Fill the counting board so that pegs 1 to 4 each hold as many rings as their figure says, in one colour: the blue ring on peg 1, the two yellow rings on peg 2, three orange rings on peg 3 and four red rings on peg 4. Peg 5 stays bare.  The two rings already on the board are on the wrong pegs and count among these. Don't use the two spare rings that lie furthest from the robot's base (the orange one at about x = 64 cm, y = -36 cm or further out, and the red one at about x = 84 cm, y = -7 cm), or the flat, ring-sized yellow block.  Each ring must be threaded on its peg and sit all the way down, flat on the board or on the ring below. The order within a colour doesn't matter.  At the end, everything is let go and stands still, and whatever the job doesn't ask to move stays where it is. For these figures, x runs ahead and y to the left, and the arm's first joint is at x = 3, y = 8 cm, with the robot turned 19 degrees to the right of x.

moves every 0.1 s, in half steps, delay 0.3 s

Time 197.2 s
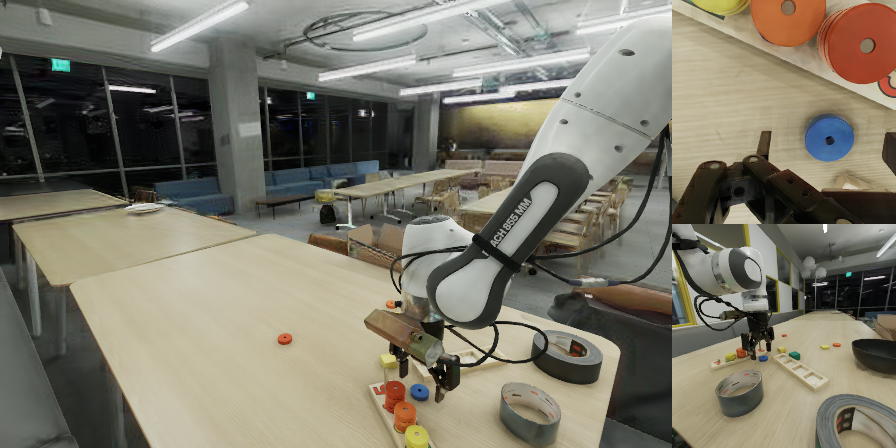C514 R537625384500600499436501577078e605480333

R500500506
R500498506
R500498506
R499500504
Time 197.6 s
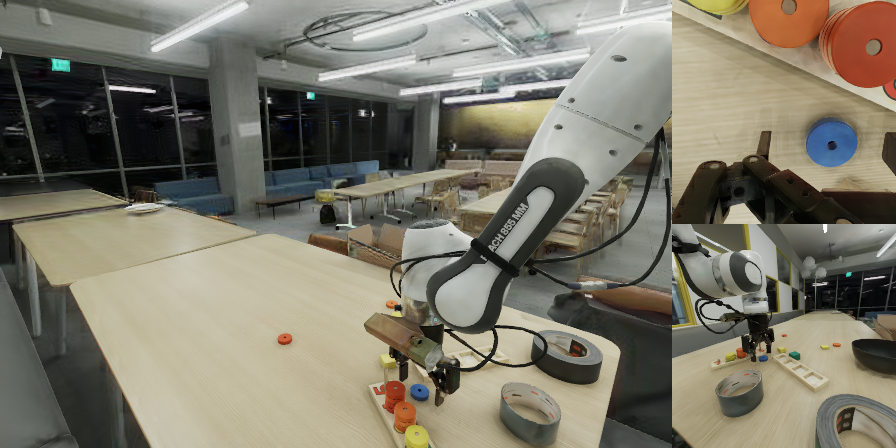C514 R537627384501600499436501577078e604481334

hold
hold
hold
hold
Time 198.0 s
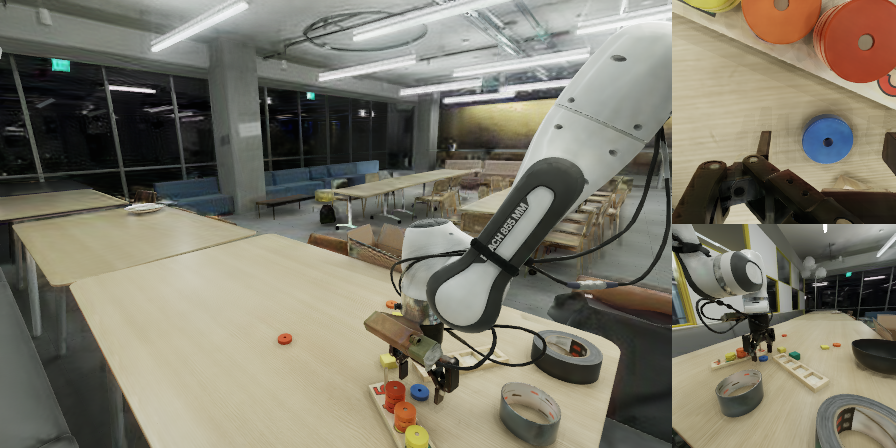C514 R537627385500600499437501578078e604481334

R500500500500500500460
R500500500500500500460
R500500500500500500460
R500500500500500500460
R500500500500500500460
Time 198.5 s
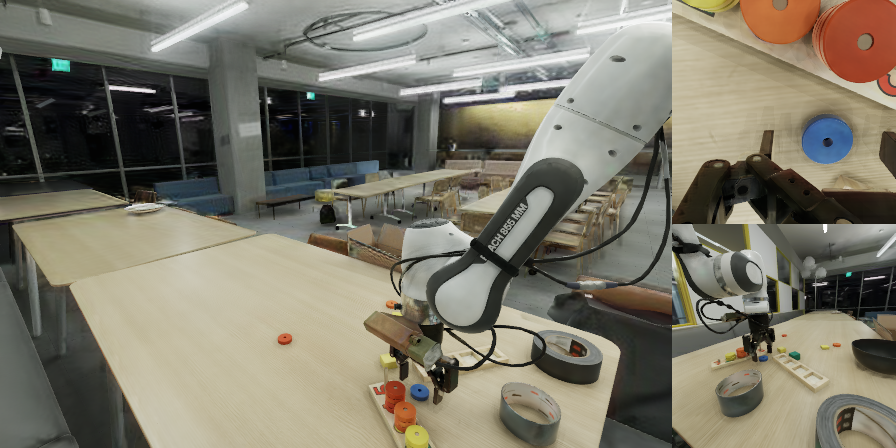C514 R537627385500600500437501578075e604481334

R500500500500500500460
R500500500500500500462
R502500499500500500465
R502500499500500500465
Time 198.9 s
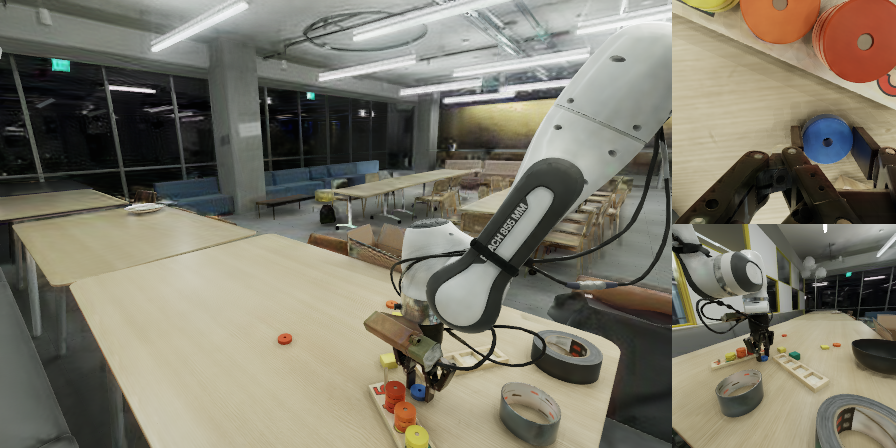C514 R537627385500600500437500578037e604481334

R502500499500500500465
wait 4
R501482497
R501464497
R498436488500486500490
R499412477500470500490
R500400456499456498490
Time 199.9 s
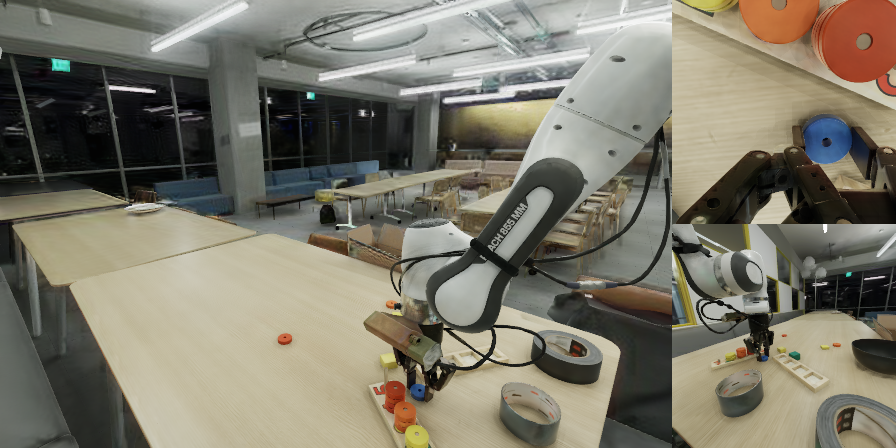C514 R536627385500600500437500578036e604481333

R501396439497448499490
R503404421497446497490
R505414408497444497490
R506428397495444497490
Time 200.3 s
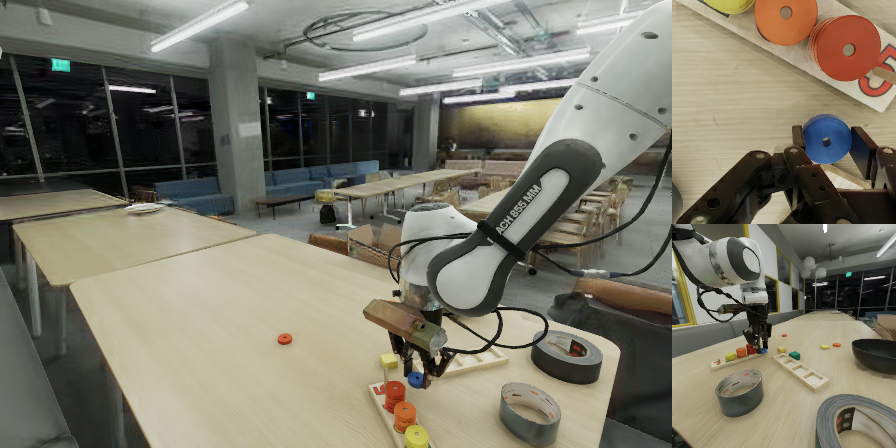C514 R534617384499600501429498570036e609478329

R506438392495444497490
R507454386495444497490
R505464382493446498490
R507484382493446498490
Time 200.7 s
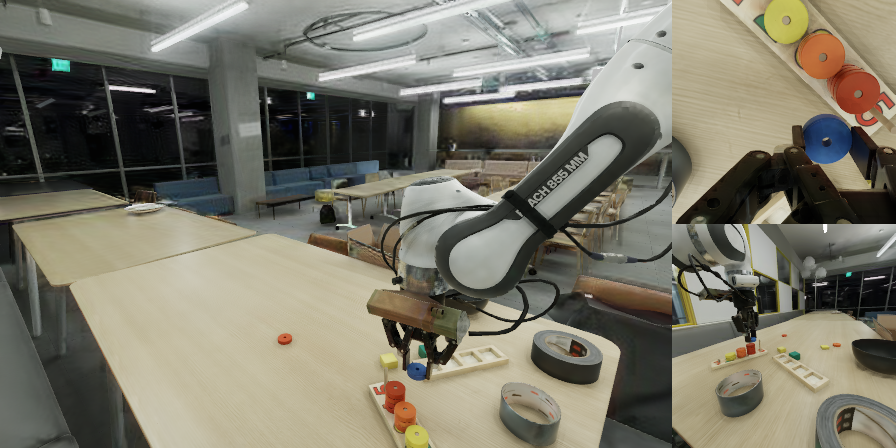C514 R532607376499600502415498552036e616475322

R508500384493446498490
R510526396493446498490
R508540409494448500490
R504536435494460502490
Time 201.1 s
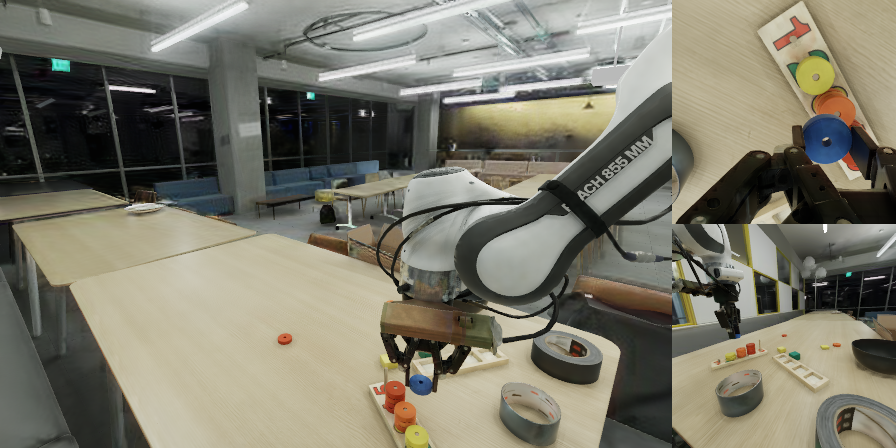C514 R530602360500600503403499525036e621474315

R504542454494466502490
R500544468494470502490
R499544473494472502490
R498542475494474502490
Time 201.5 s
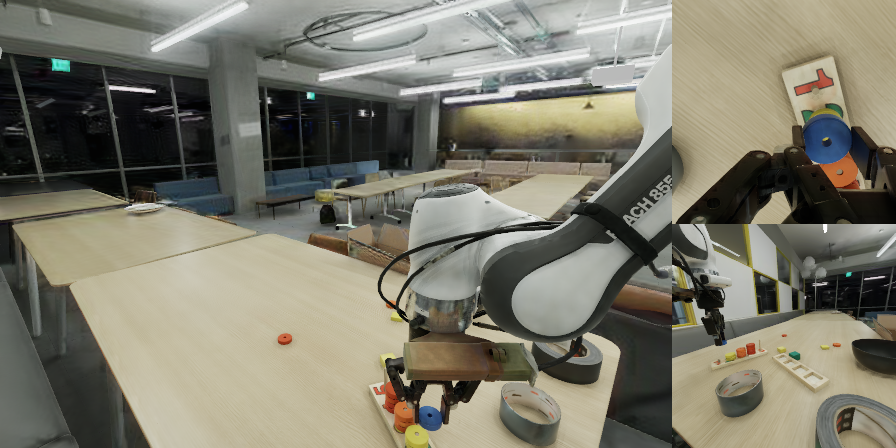C514 R531607349501600502400501502036e621474314

R499534477496478501490
R498528480496484501490
R499524484496488501490
R499522485498490501490
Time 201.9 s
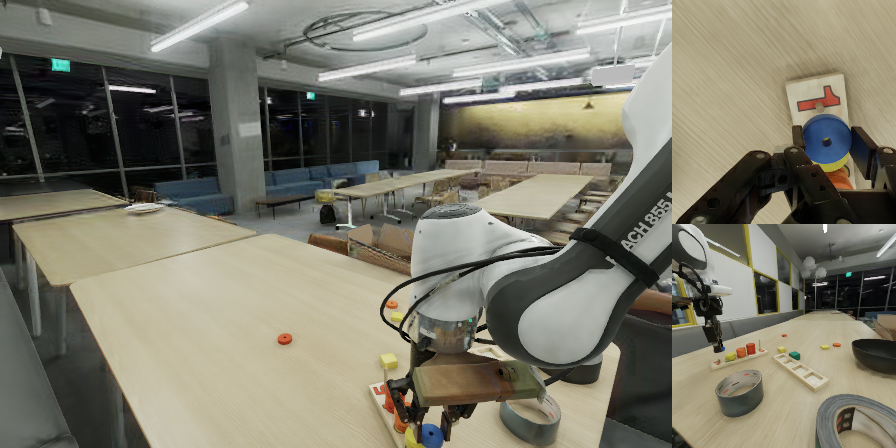C514 R531613347500600501400500491036e618474316

R502522487498492501490
R503522489498492501490
R503516489498492501490
R503510491498492501490
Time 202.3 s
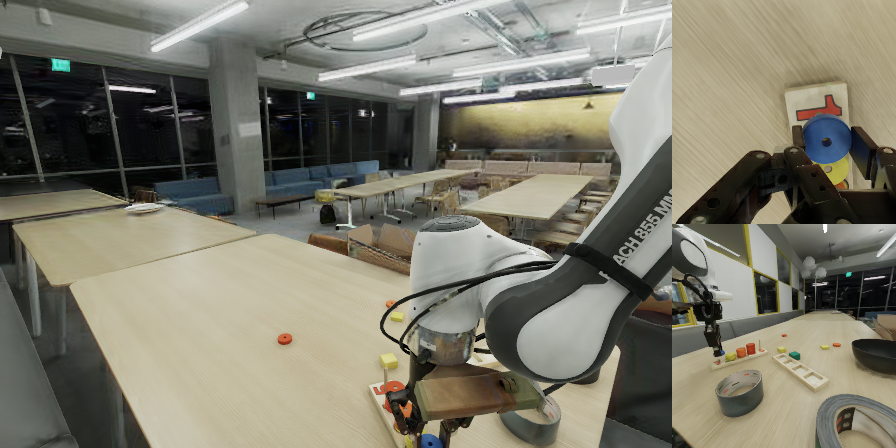C514 R530617346500600501401500488036e615475317

R501504491498494501490
R502502493500494500490
R502500493500494500490
R502500493500494500490
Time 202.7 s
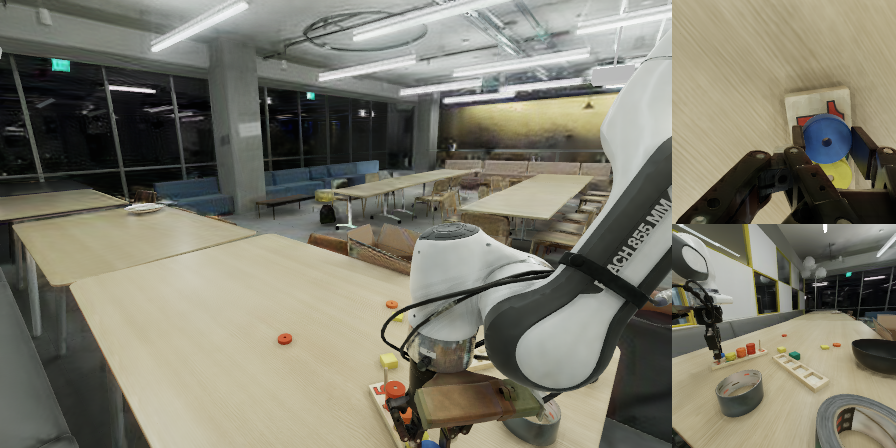C514 R530619346500600500401500488036e613475318

R502500493
R502500493
R503500495
hold
hold
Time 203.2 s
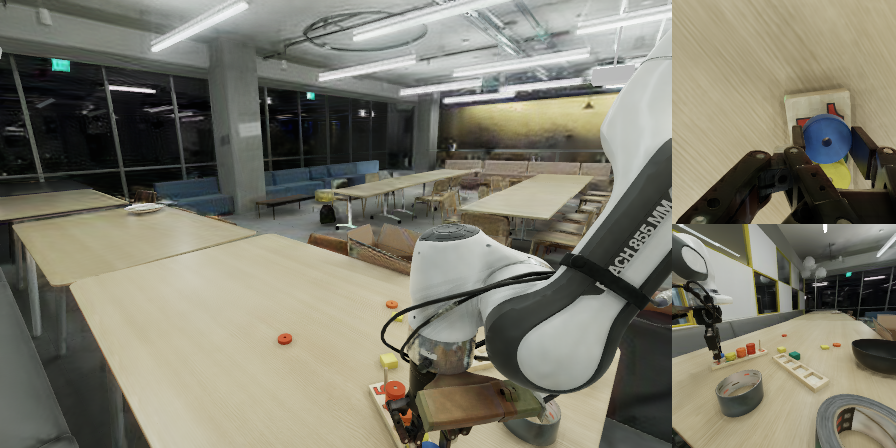C514 R530619345500600500401500486036e613475318

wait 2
R502502499
R502506499
R502506499
R502504499
hold
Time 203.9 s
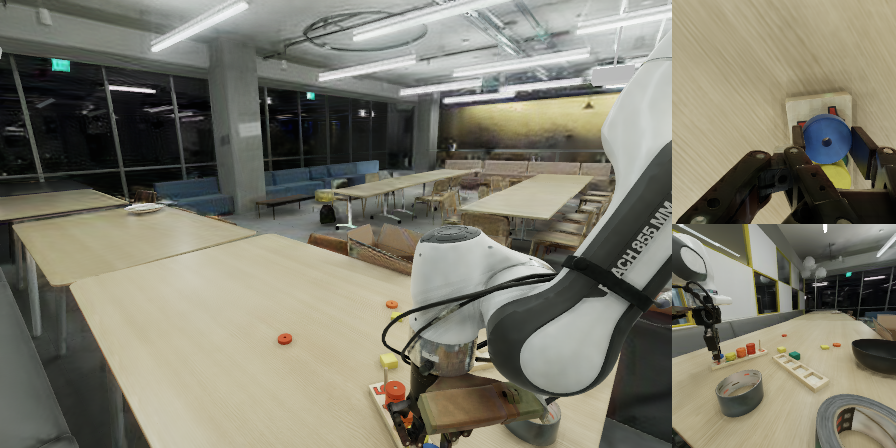C514 R531619345500600500401500485036e613475318

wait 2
R498504501
R496506501
R496508501
R498510501
R498512501
R498514501
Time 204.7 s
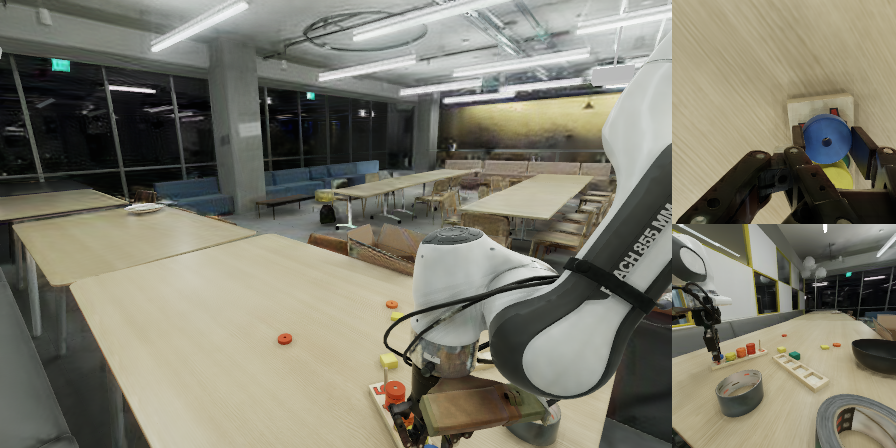C514 R531620345500600500401500485036e613475318

R499518503
R501522502
R501520502
R501520502
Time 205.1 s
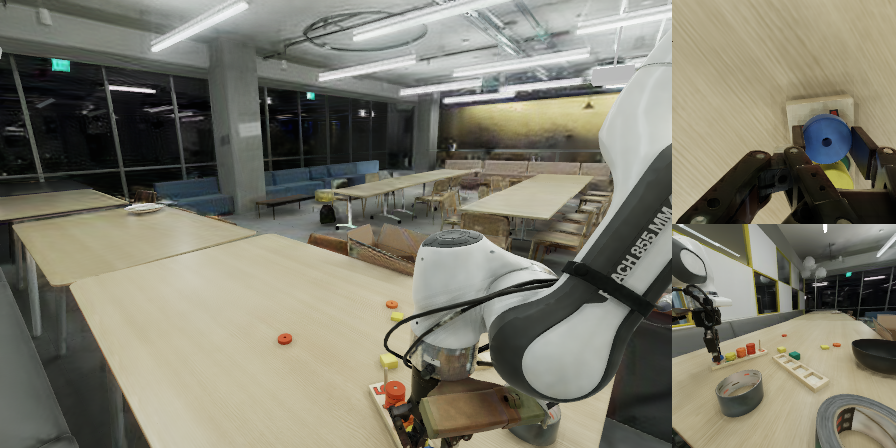C514 R531621344500600500401500485036e612476318

R501522504
R501522504
R502524506
R500500500500500500490
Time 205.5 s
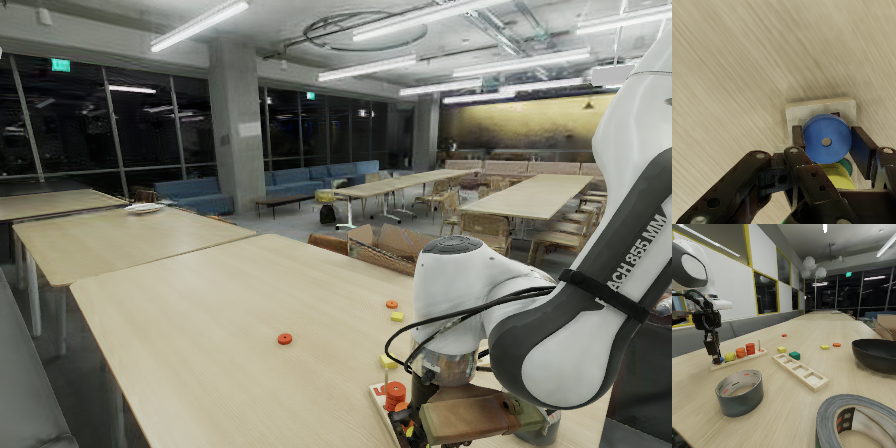C514 R531623344500600500401500484036e611476319

hold
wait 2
R500500500500500500517
R500500500500500500517
R500500500500500500517
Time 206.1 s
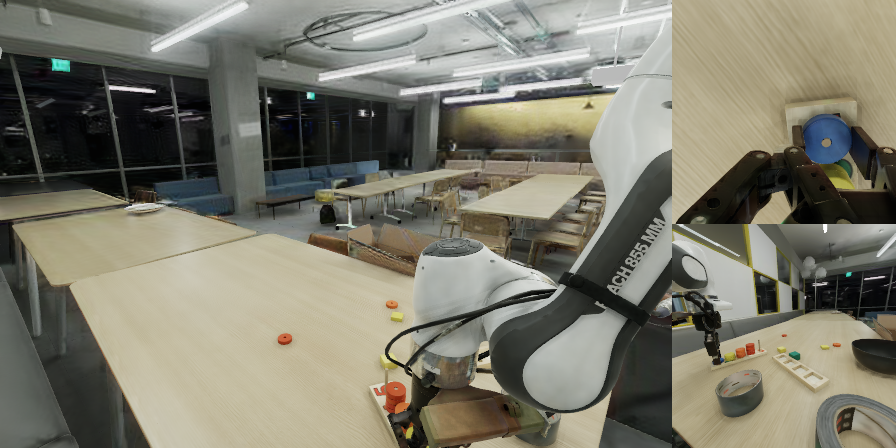C514 R531623344499600500401499484036e610476319

R500500500500500500510
hold
hold
hold
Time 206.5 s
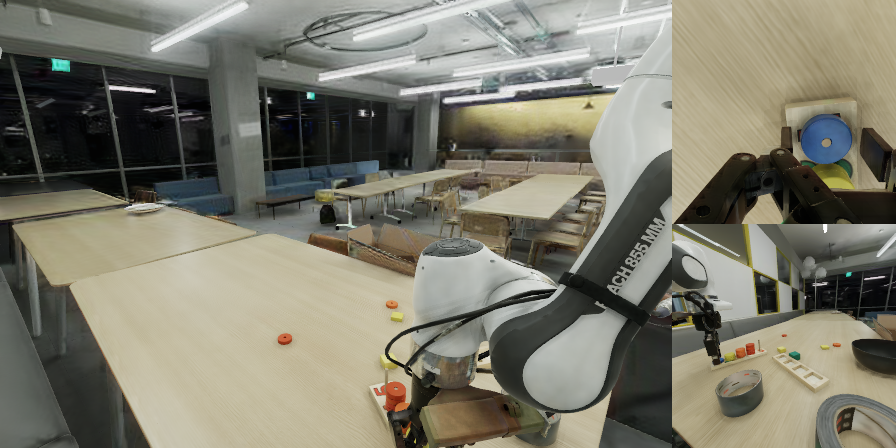C514 R531623344499600500401499484052e610476319

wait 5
R500478500
R500456500
R500412500
R504374499
R506346498499502496532
R507332496499502496532
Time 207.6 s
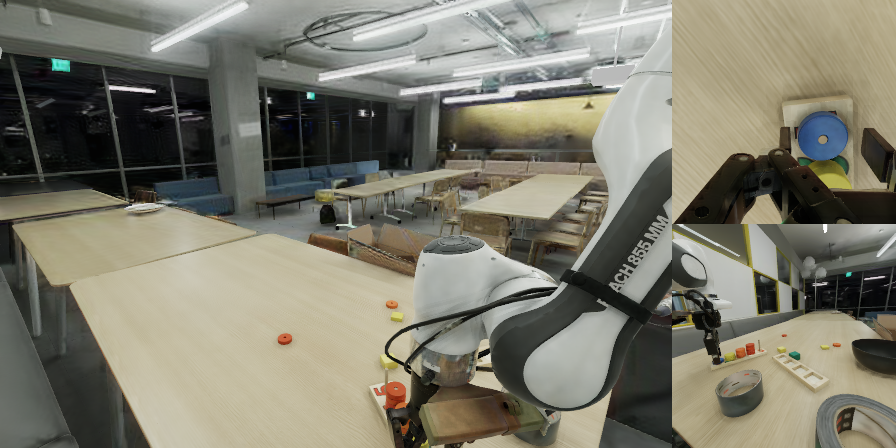C514 R530622344498600500401499484053e612476318

R508364491497500497529
R509402489497500497520
R508448487497500497511
R507476489494500496500
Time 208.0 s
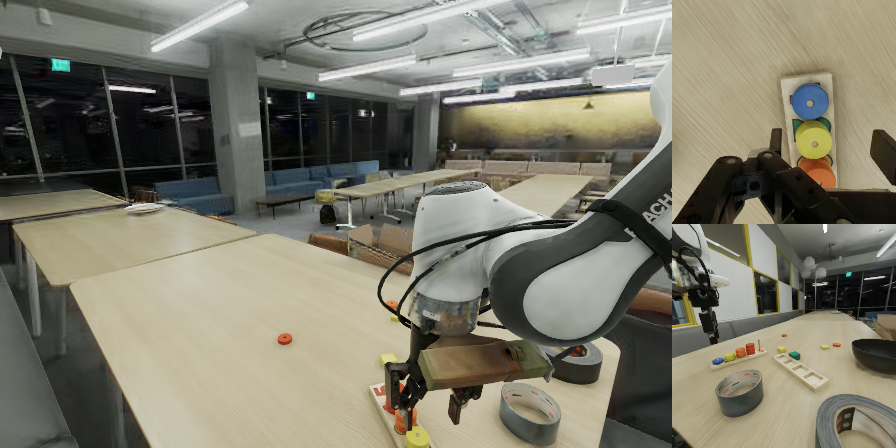C514 R530603346499600501401499485069e625474312

R505490490494500496500
R505494490494500496500
R503494491494500496500
R503494491494500496500
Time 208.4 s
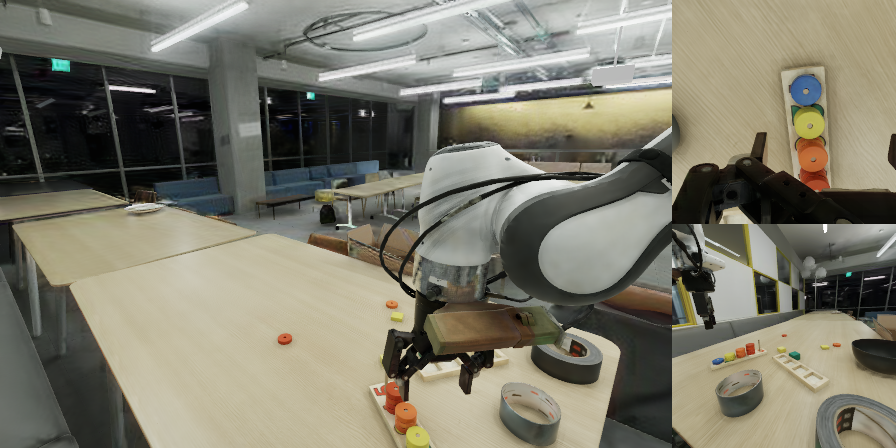C514 R530594345498600502401498485084e632474308

R502492493496500495500
R499492496
R497494499
hold
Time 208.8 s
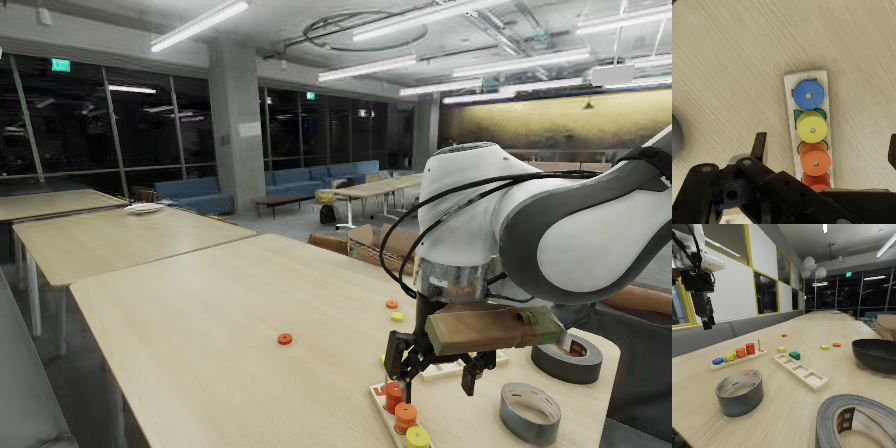C514 R531594344499600501401499485084e632474308

hold
hold
hold
hold
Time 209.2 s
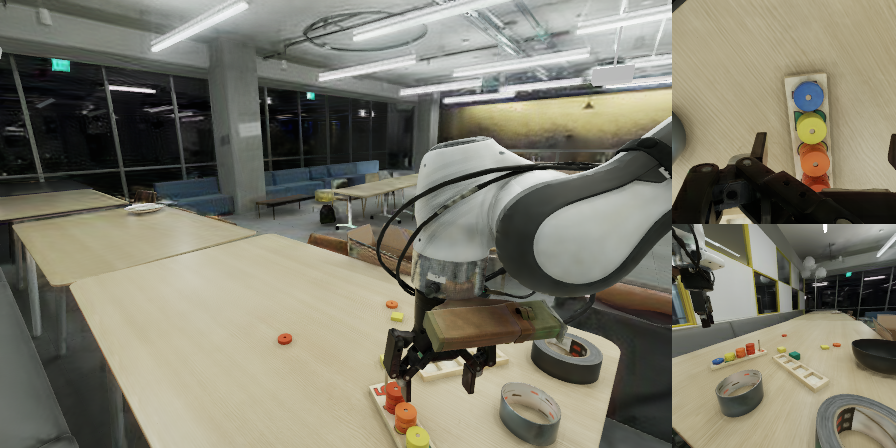C514 R531593344500600500401500485084e632474308

hold
hold
hold
hold
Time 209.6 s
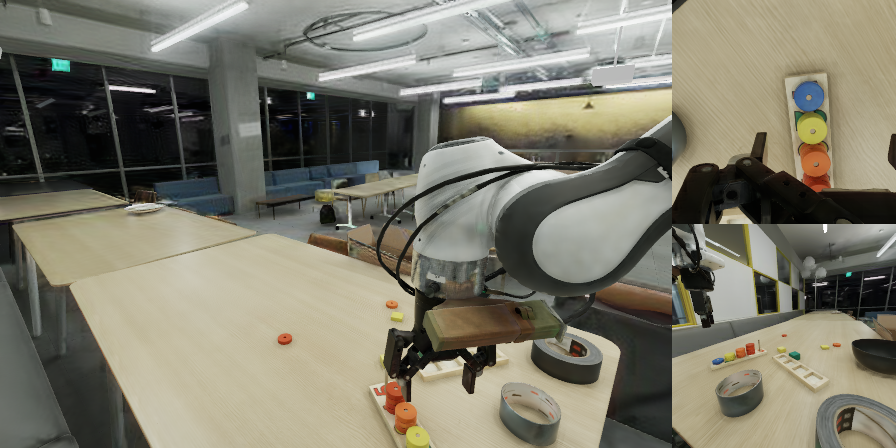C514 R531593344500600500401500485084e632474308

hold
hold
hold
hold
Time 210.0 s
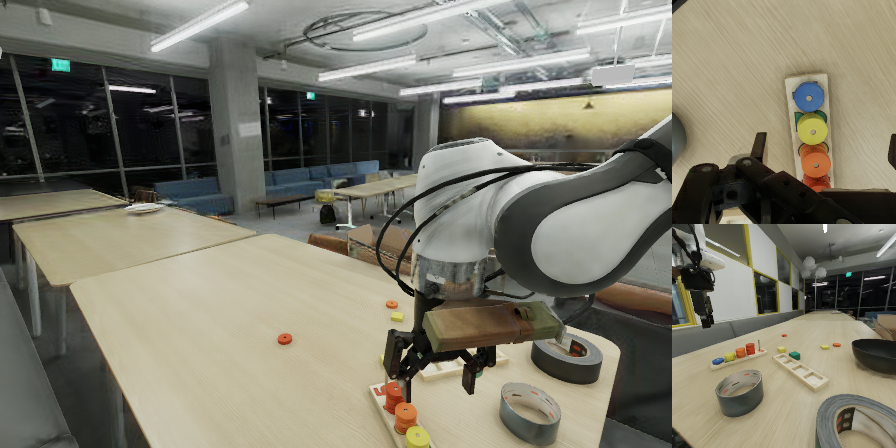C514 R531593344501600500401501485084e632474308

hold
hold
hold
hold
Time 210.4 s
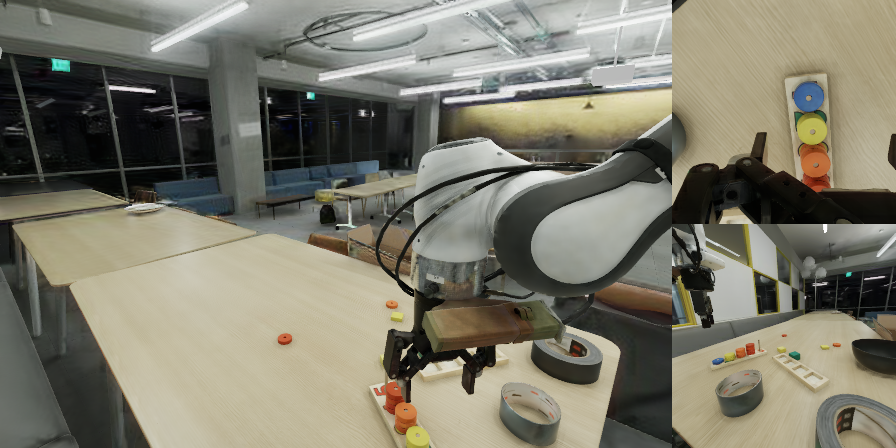C514 R531593344501600500401501485084e632474308

done
